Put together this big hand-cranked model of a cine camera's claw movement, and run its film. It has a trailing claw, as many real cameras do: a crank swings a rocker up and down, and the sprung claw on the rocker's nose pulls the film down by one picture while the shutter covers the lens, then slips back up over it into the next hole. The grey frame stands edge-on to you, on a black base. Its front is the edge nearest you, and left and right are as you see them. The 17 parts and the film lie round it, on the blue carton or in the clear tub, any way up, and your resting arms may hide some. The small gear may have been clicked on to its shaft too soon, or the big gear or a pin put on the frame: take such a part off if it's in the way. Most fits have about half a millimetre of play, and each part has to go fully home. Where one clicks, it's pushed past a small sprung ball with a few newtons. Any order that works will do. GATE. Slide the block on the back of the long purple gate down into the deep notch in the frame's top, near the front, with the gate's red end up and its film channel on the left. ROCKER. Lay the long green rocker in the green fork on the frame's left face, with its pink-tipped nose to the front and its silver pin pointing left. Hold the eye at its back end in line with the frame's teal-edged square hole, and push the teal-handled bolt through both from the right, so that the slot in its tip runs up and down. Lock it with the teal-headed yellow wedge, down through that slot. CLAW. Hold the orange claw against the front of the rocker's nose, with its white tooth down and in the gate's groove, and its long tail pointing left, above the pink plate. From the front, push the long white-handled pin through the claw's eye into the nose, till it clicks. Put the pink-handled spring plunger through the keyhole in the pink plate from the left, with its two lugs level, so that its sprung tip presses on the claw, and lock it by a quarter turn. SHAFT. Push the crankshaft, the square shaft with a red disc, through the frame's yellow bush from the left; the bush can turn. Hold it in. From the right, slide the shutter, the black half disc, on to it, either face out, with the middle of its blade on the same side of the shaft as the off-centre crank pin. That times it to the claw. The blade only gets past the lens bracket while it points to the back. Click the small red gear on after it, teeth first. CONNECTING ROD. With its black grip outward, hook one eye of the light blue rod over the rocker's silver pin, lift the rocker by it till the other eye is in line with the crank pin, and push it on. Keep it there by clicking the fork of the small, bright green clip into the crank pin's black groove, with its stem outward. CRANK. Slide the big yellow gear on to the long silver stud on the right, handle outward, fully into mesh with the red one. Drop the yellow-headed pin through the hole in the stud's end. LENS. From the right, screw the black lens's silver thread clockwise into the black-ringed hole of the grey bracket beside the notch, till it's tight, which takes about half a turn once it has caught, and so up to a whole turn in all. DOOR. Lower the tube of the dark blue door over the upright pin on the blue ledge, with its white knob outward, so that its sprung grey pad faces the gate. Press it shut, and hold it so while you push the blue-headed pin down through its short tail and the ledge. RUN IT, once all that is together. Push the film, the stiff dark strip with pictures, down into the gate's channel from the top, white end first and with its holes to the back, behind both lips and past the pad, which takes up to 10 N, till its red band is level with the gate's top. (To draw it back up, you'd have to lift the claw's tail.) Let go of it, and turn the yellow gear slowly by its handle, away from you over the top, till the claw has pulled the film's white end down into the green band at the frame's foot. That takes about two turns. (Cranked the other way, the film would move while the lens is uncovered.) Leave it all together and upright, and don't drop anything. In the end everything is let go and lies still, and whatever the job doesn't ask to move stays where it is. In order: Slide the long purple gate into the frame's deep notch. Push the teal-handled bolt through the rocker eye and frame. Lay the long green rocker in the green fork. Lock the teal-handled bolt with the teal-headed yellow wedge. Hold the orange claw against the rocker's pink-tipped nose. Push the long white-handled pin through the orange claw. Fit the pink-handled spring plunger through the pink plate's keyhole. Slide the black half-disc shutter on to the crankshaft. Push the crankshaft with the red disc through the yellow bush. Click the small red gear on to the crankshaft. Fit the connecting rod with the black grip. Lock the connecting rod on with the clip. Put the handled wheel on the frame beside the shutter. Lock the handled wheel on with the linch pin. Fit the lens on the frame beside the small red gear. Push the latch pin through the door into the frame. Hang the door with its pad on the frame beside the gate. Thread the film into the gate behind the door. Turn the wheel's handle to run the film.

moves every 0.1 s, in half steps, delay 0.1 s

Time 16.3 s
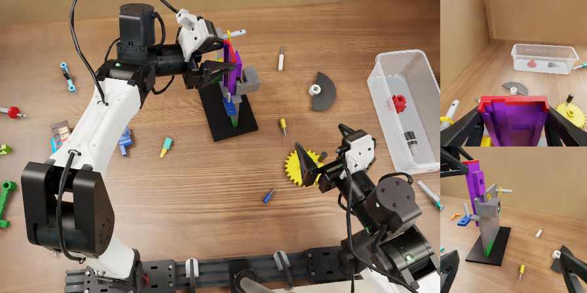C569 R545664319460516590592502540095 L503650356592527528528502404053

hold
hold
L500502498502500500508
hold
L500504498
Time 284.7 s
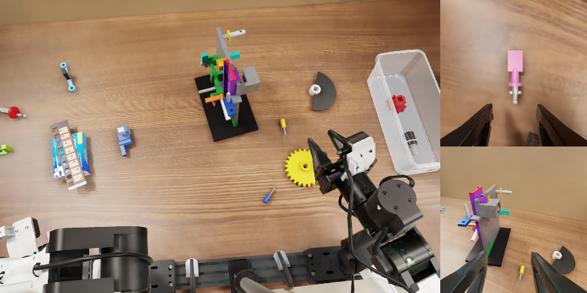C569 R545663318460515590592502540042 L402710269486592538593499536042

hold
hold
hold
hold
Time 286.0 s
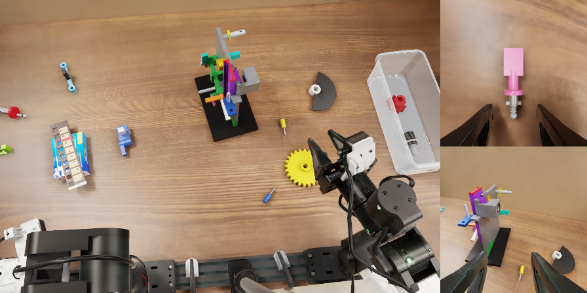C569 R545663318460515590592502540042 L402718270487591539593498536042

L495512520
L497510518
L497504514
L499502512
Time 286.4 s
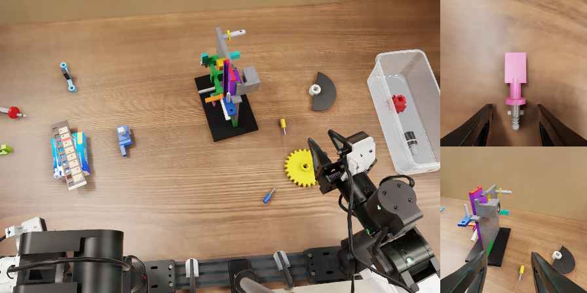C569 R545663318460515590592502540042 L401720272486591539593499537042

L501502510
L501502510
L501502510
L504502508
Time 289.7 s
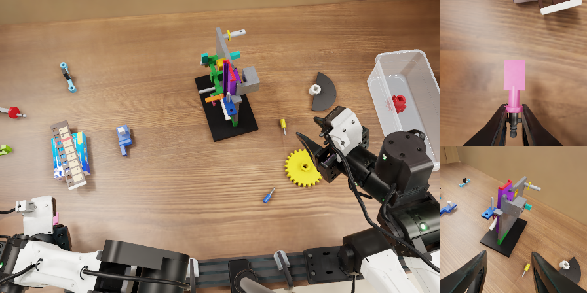C569 R536655319441540571572486568042 L406705283478587544598517513015

R446468497497446472495 L515462559504530532490
R446470497499448472500 L511462559504528532490
R446470495499446474500 L513462559504528532490
R446470495499446474500 L513462557502528532490
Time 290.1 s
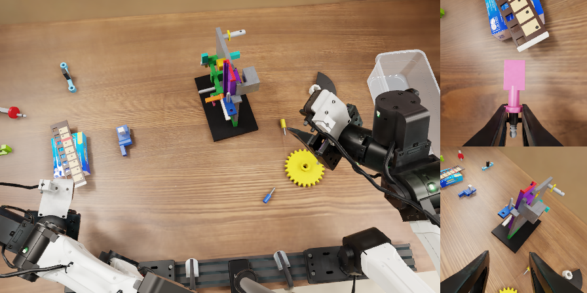C569 R530651320435554554553481583038 L410700292472583549593536493015

R448468497499448474500 L513464557502528530490
R448468497501448476495 L511462557502526532490
R450468497501448476495 L511462557504526532490
R450470499499448476500 L511458557504526534490
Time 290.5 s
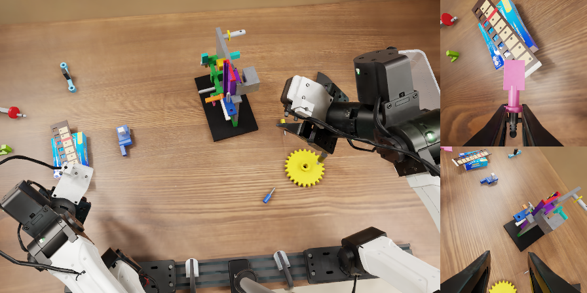C569 R524646320436568534529481594034 L414695301468577556582552476015

R450466499499448478500 L511458557504528534490
R450468503499450478500 L513456557502530534490
R452472503499452478500 L511454559502530536490
R446500507501460482500 L511450563502532538490
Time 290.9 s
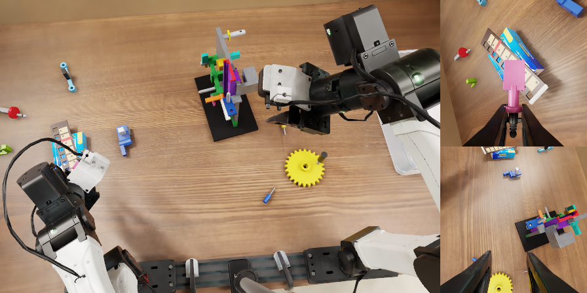C569 R518640319440579515503484599034 L418692309466571561567564462015

R441528511503468486500 L509442565504532538490
R460534504501480490500 L511434567506534540490
R478524503498488496500 L512426571510536541490
R490510503 L527422567514536539490
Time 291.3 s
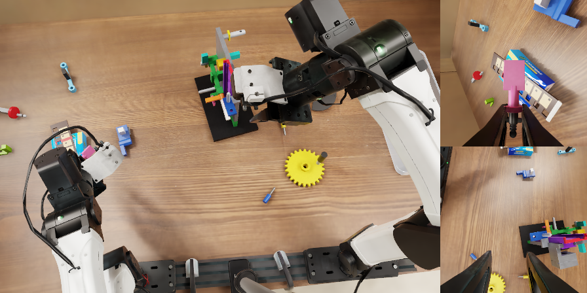C569 R512643320444582508490484598034 L421689317466566567546574450015

R490508501 L541420560518538535490
R490508501 L558420545525534527490
R490508501 L566418532529532520490
R492508500 L563424521529524514490
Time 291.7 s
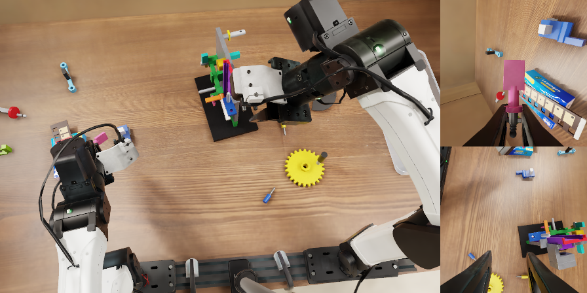C569 R512642321444582509489482598034 L430683323473557577524582447015

R492508500 L565434511530522510490
R494506498 L572444508530522508490
R494504496 L568454504526520505490
R496502496 L568456502526518503490
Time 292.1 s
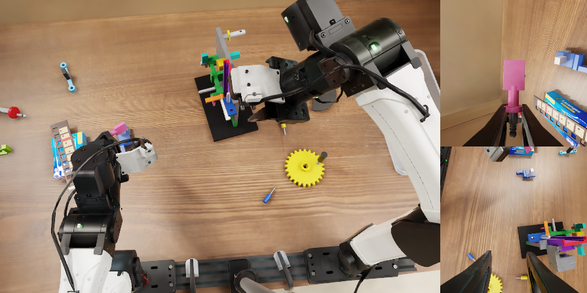C569 R511643321443582508488483598034 L442674323483543588511590458015

R498502496 L570454502526518501490
R500504498 L568456500524516499490
R500504498 L566454499526516499490
R502504498 L568454498526516499490
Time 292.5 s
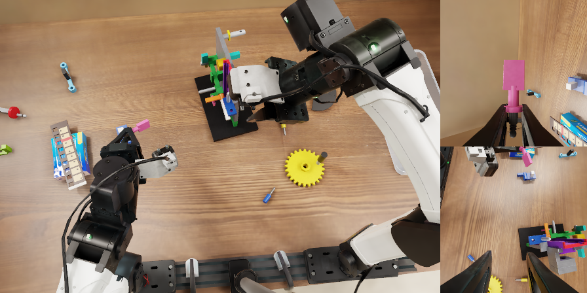C569 R511643321443582507488483598034 L455669323494532595503595468015

L564456497524514499490
L564456497524516501490
L566456497526516503490
L566464497522516505490
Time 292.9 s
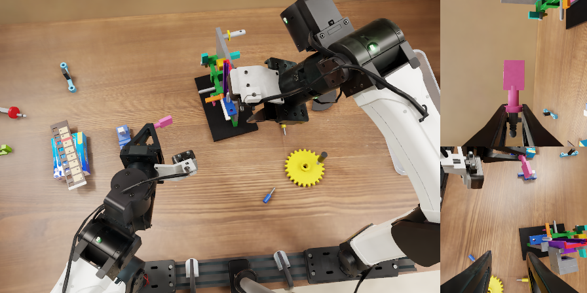C569 R511643321443582507488484598034 L467662323506517598500599483015

L570468498520518507490
L572464498522518507490
L570466498520518507490
L572468498520520509490
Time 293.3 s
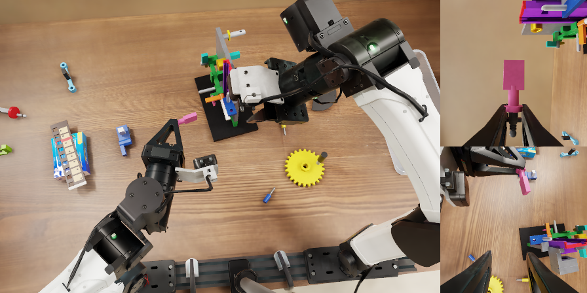C569 R511643321443582506488484598034 L480657322518505598497600495015

L572468498522520509490
L572468496520520509490
L552480495514516509490
L544480496512514507490
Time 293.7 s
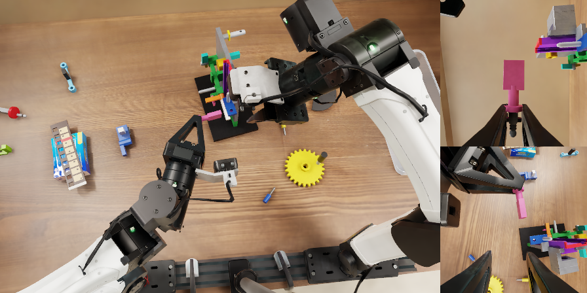C569 R511643321443582506488484598034 L490654322527498596492600505015

L542472496514514503490
L544472494514514501490
L542472494512516501490
L538474494510514501490
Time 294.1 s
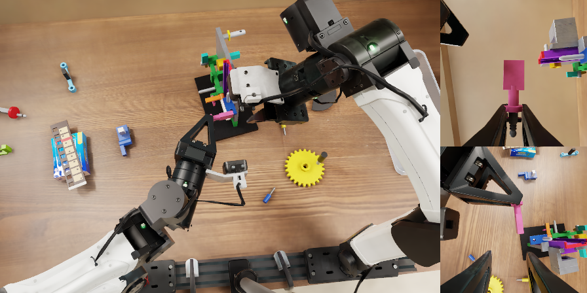C569 R511643321443582506488484598034 L494653322530494595489599510015

L536470494510514499490
L534468494510514497490
L534464496510514495490
L534462496510514495490
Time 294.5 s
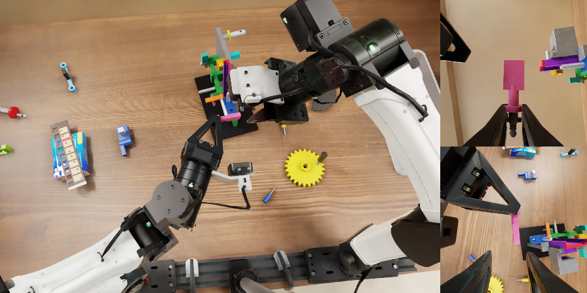C569 R511643321443582506488484598034 L497653322533493594487598512015

L532462496510514495490
L526460495510512493490
L522460495508510492490
L520462495506508492490
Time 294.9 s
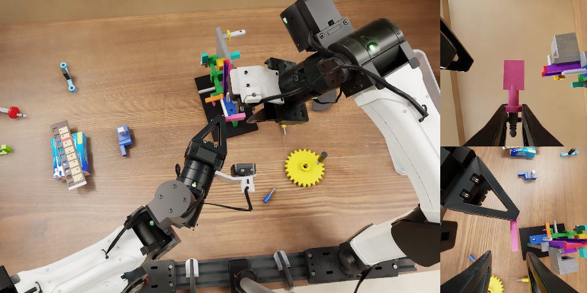C569 R511643321443582506488484598034 L499653322535492593487598514015

L518462495506508492490
L516462497507508490490
L514466499506506492490
L510476499504504494490
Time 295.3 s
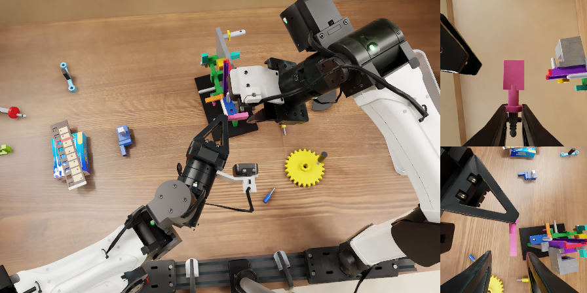C569 R511643321443582506488484598034 L500650322537489592489598516015

L506486498
L502494498
hold
hold
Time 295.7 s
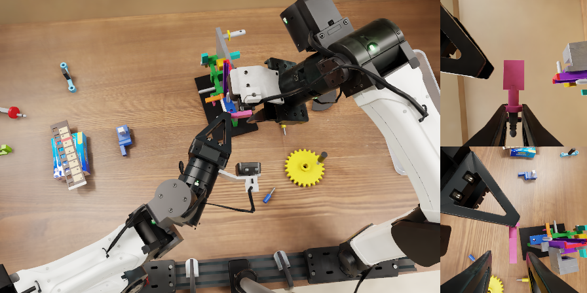C569 R511643321443582506488484598034 L501649322538488592490598517015

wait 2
R494506504502498500500
R488514505502496500500
R486518507
R484518503
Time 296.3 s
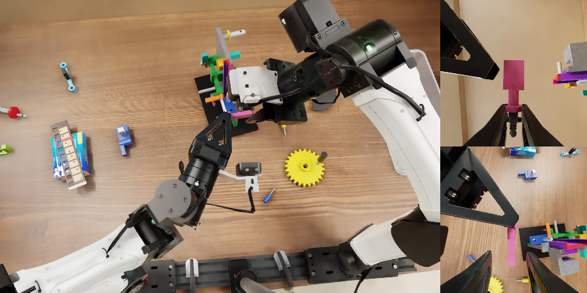C569 R510645321443582506487484598034 L501649321539488591490598517015

R484516501
R484514501
R486512501
R486512501
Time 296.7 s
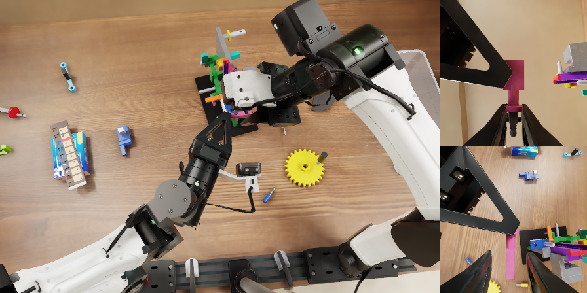C569 R508648322443582505485483598034 L501649321539488591490598517015

R490508501
R494504502
R496500502
hold
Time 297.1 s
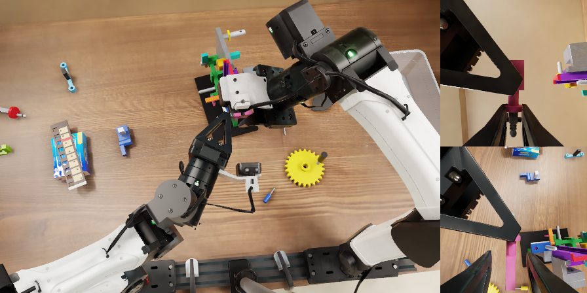C569 R507649321443582505485484597034 L501649321539488591490598517015

R498498502
R498498504
hold
hold
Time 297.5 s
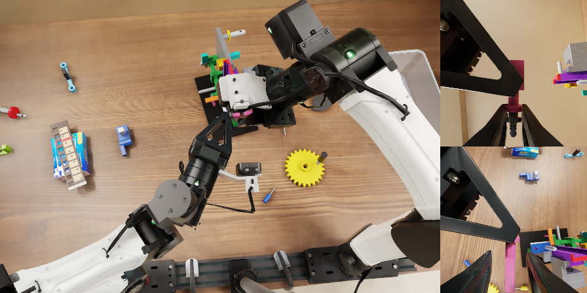C569 R507649322443582505485483598034 L501649321539488591490598517015

hold
hold
R500498500502498500467
R500498500502498502467
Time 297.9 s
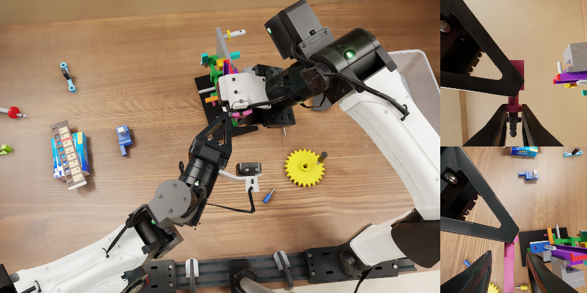C569 R507649322443582506486483598011 L501649321539488591490598517015

R500498500502498502489
R500498500500498502493
R500498500500498500493
R500498500500498500493
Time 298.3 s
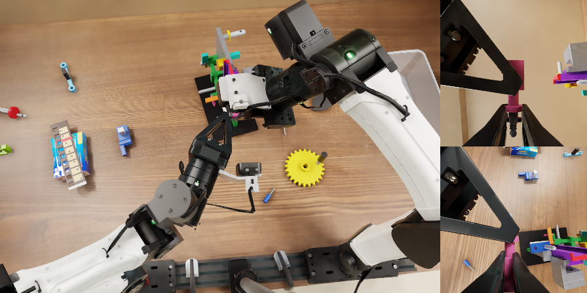C569 R507649322443582506486483597008 L501649321539488591490598517015

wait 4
L500500500500500500514
L500500502500500500511
L500500500500500500508
R496498502
hold
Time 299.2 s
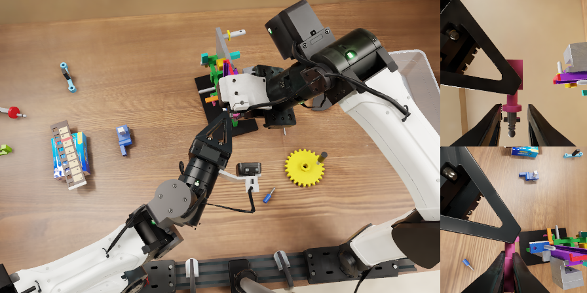C569 R507649322443582506485482597008 L501649321539488591490598517025

hold
hold
hold
hold
hold
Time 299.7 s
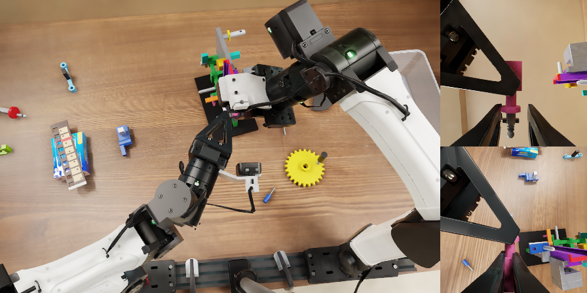C569 R506649322443582506485482597008 L501649321539488591490598517025

L491502480
L482504459
L471510444
R504504502 L465522440
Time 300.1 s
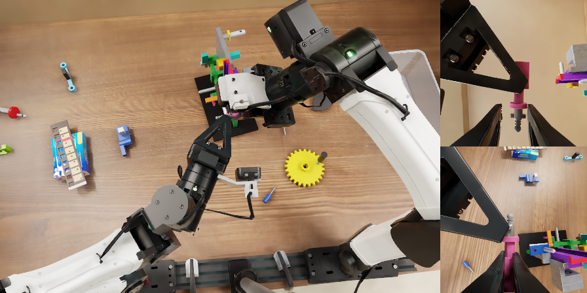C569 R506649322442581505484483597008 L500645316540484590495598519025

R508494506495512510493 L470538462490498495500
R513486511491522522493 L477546483485500487500
R516478509484528531493 L484544493481506477500
R516472497480528535493 L494546492477512471500
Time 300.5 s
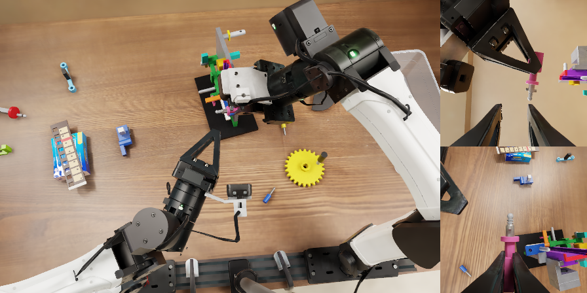C569 R507648325437577509494483598008 L496644310540482590506598517025

R511466489478526539493 L499546490476516467500
R509468486476526539493 L501542488476518465500
R509472488474526541493 L503544488476520465500
R509474490474526539493 L505544486476522463500
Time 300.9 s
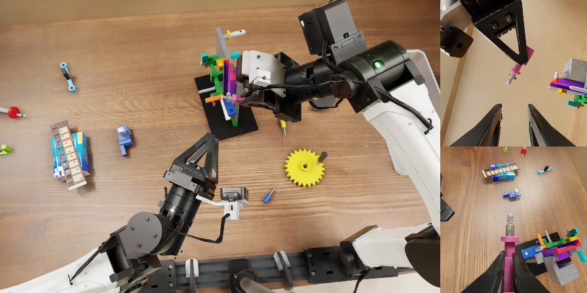C569 R508642327425564515512490599008 L496645308542481589528596507025

R506478492472526539493 L505544486476522463500
R506480494470526538493 L505542488476522463500
R504486498468528536493 L503540488476522463500
R504488500466528536493 L503540488478522461500
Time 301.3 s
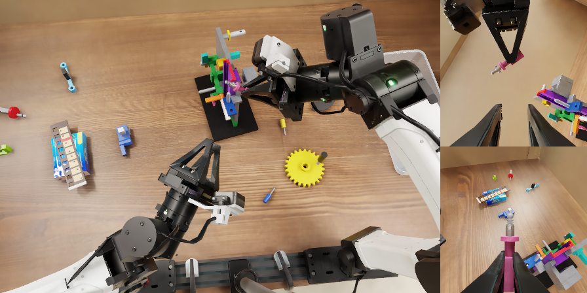C569 R508638329416549523527501596008 L496646306547480586548587494025

R504490502466530534493 L503536488478522461500
R506494504464530534493 L503538490476522461500
R504494504464530534493 L500532498474522463500
R502496504464530534493 L498528504472520462500
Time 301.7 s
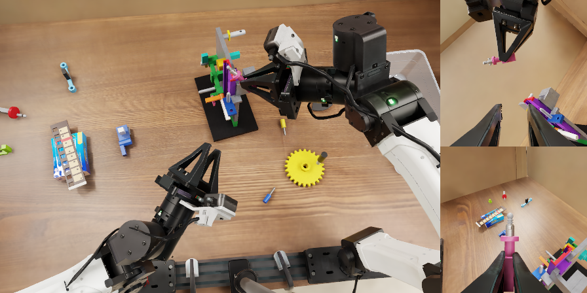C569 R507634331411535531538517591008 L495647305549477584566573481025

R504498508464532532493 L497522512470522464500
R505500512464534532493 L497522516466522466500
R505502516466534532493 L497510518466524464500
R507502518466536532493 L499492516468524458500
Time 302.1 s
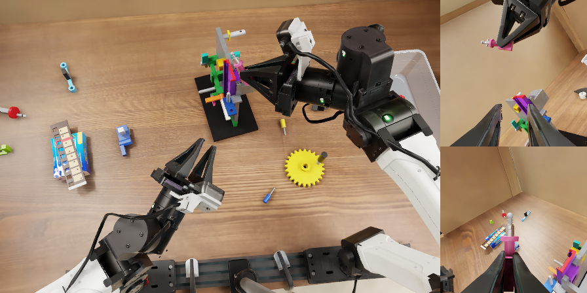C569 R506631334411522539545536582008 L493649308550481584576556467025

R507502520466536532493 L499480516470524456500
R509500522468538532493 L501484516468526458500
R509500522468538532493 L503490520466526462500
R511500525470540534493 L503492518466526462500
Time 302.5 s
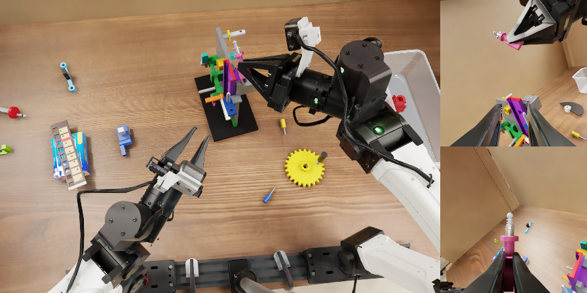C569 R505629337414514550549554569008 L490644312552481583583532455025

R511502523472540535493 L505492518466528462500
R513506523474540535493 L503492518466526462500
R511510521476542535493 L503494518466526462504
R511514519478544535493 L503494518466526462500
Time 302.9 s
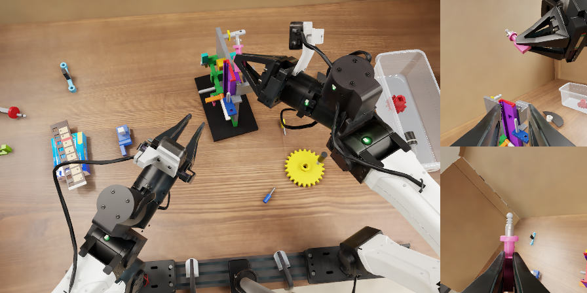C569 R504627340421505562547569555008 L488641317555483582583508445026

R511518515478544537493 L501494518464526462500
R515518517480546537493 L501490518466526460500
R517520519480548537493 L499486516466526460500
R517524521480548535493 L499488518466524460500
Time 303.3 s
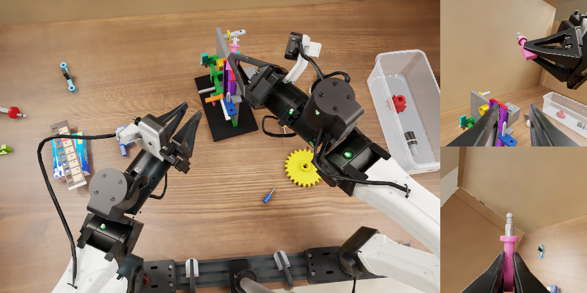C569 R501626340432496573540581542008 L486639322559485580577481440028

R517532523478548533493 L499484518468524460500
R517536521478548533493 L497484518468524460500
R519534519478548533493 L495486518466522462500
R519534519478548533493 L495486518466522462500
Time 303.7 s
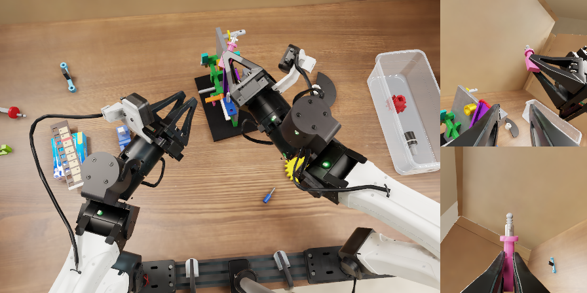C569 R499628342447492585531591528008 L484636326562485577566456439028

R521532517480548533493 L495484516468522460500
R521524515482548535493 L495484518468522460500
R523510511489538527493 L495488520466522460500
R526496507495528518493 L493486520466522462500
